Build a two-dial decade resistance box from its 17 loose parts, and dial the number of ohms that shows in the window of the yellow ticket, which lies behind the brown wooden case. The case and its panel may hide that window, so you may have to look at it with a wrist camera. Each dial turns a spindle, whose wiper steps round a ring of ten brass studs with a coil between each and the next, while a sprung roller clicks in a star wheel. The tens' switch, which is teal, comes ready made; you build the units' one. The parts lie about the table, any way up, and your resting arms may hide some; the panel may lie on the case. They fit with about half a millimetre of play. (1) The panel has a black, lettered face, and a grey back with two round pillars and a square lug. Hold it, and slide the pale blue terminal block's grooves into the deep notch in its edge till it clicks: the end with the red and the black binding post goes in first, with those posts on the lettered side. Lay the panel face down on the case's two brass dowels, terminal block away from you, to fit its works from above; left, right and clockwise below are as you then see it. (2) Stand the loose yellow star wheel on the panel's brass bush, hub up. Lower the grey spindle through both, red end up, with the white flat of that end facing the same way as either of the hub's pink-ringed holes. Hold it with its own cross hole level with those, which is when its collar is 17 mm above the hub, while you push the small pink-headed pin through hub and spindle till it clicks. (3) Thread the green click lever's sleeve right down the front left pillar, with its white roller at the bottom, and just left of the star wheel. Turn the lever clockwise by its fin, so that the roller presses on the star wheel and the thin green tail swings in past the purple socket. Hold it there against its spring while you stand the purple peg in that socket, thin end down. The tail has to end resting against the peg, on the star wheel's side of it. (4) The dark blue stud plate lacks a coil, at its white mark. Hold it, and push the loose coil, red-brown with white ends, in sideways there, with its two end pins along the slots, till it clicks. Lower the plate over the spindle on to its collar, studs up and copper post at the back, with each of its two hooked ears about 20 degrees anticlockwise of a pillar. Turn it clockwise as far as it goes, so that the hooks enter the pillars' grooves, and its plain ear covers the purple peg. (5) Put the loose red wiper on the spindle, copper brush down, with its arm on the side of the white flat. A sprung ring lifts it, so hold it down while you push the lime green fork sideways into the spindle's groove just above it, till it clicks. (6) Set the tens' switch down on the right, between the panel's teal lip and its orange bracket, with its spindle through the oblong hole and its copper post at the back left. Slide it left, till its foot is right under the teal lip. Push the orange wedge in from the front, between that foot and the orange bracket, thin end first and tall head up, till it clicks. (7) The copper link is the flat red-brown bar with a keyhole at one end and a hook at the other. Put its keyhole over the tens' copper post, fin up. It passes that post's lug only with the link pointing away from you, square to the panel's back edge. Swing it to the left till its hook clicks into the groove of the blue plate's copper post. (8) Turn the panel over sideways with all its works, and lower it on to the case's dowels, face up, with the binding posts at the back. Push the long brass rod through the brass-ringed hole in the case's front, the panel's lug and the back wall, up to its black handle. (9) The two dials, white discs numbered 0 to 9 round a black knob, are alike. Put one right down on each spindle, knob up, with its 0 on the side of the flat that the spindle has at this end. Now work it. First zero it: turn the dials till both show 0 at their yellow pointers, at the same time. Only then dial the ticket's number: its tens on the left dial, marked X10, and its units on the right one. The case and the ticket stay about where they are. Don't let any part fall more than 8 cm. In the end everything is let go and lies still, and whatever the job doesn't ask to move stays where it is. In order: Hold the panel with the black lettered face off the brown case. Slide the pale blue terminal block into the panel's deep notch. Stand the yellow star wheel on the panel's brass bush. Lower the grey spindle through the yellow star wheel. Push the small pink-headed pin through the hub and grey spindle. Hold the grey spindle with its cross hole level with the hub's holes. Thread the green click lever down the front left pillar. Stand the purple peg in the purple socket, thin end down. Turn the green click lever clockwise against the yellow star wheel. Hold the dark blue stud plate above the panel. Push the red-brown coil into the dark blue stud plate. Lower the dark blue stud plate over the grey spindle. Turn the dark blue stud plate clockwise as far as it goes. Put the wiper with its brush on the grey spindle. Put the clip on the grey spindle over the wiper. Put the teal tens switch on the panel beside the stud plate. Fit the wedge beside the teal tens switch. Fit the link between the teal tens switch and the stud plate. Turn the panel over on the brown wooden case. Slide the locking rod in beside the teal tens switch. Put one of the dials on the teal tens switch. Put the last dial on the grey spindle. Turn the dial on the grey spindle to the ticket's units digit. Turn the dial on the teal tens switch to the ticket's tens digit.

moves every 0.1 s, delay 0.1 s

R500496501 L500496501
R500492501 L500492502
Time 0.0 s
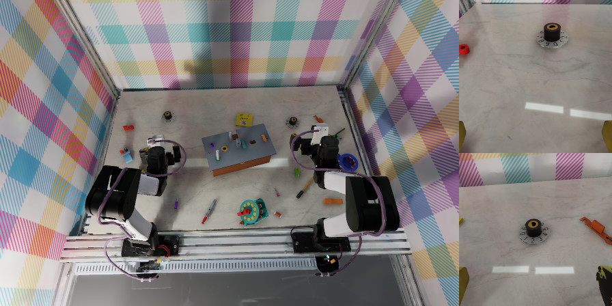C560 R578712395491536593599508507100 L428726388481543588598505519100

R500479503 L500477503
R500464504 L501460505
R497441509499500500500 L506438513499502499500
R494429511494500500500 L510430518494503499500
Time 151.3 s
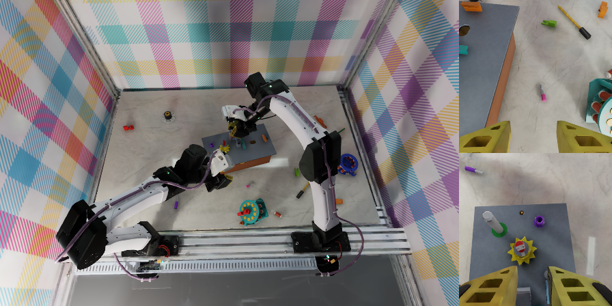C560 R500693384434574486475496597022 L503706345574560530540498408033

R494514486494484502500 L531530505508486489500
R494513487493485502500 L523529512508487488500
R496513486493488502500 L514521518508489488500
R496513486493489502500 L510514517509491488500
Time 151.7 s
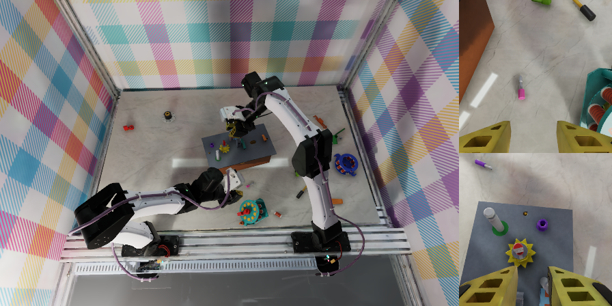C560 R498695384435573478462494592022 L509726341571561536547498412033

R497512486492492501500 L509506514509494488500
R496510489493494501500 L507504511508496489500
R497509490493496501500 L506500509507496490500
R497509490493496501500 L506498508507497491500
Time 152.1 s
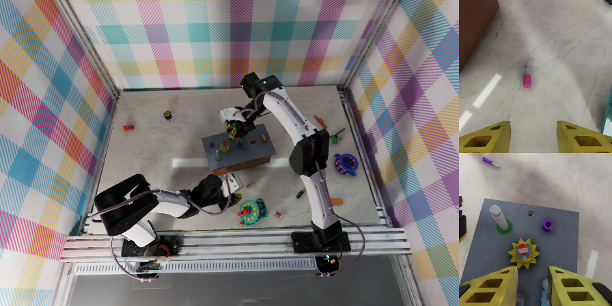C560 R499695383436573475458495591022 L509733341571559539549499413033

R496509491493497501500 L506493509506497491500
R496509491493497501500 L507490509505497492500
R497508493494498501500 L507488509505497493500
R498505495496498501500 L506489508504497494500
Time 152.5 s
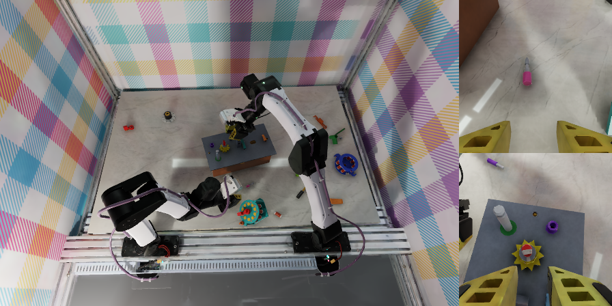C560 R498697382437572472457498590022 L509734341573555540549499413033

R499501497 L505492508504497495500
R499499498 L504493507503497496500
L503493507503497496500
L503494505502498497500
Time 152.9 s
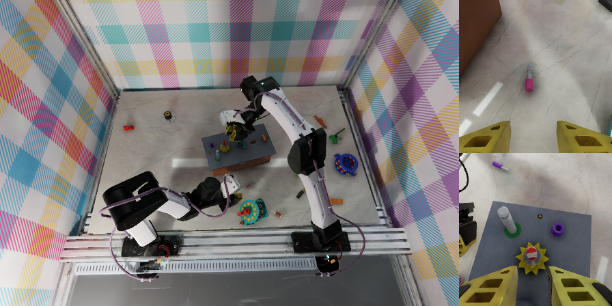C560 R498697381436571469456500590022 L510733342574553542550499413033

L502495503502499498500
L501498501
hold
hold
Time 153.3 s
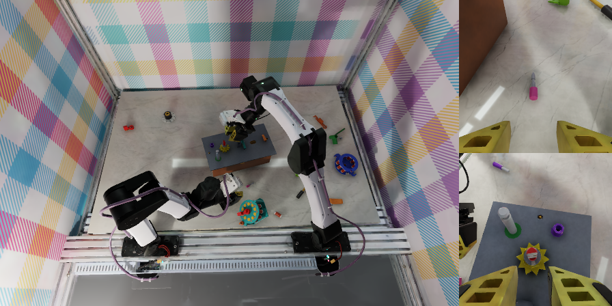C560 R498697381436570469456500590022 L510732343574550544551500414033

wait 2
L506504502499500501500
L511507505499500502500
L517510508498500503500
L520505511499499502500
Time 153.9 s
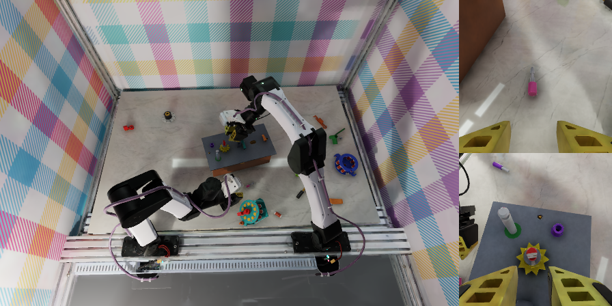C560 R498697381436570469456500590022 L511734343573553543551500414033

L518503511499499502500
L512505508499499503500
L508508506498499503500
L507509504498499503500
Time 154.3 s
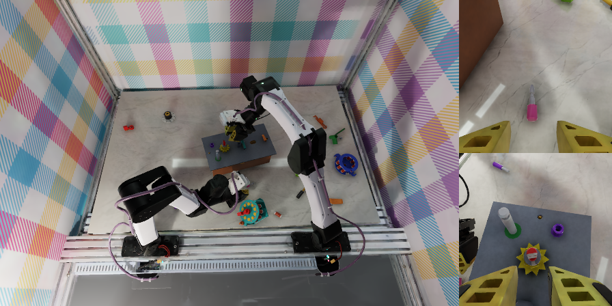C560 R498697380436570469456500590022 L516735347573553544552500414033

L508508504498500502500
L508505504
L508504505499500501490
L509503505499500501490
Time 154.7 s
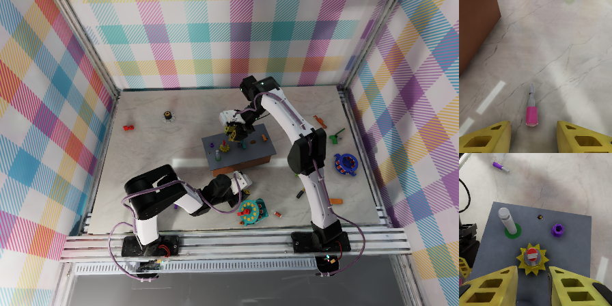C560 R498697380436570469456500590022 L517738347572555543552500414031

L507502505499500501495
L506500504
L504500502
L503501502
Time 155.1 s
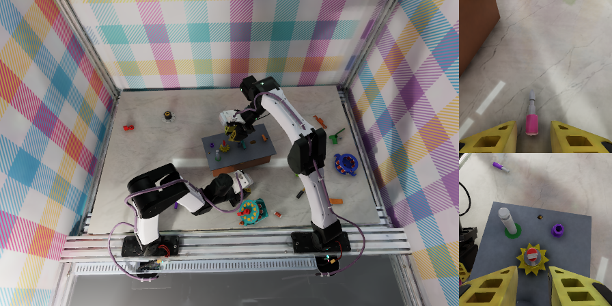C560 R498697380436570469456500590022 L519738348572555543552500414024

L503501502
L503501502
L502501501
L500502500
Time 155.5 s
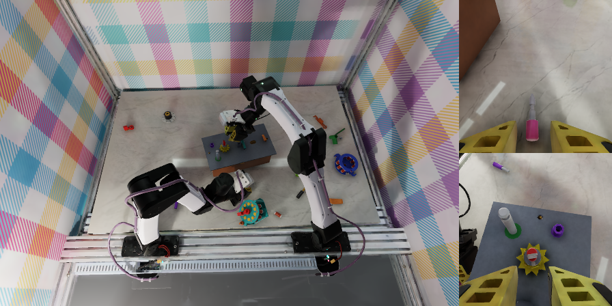C560 R498697380436570469456500590022 L520738349572555543552500414024

L499503499
L499502499
hold
hold
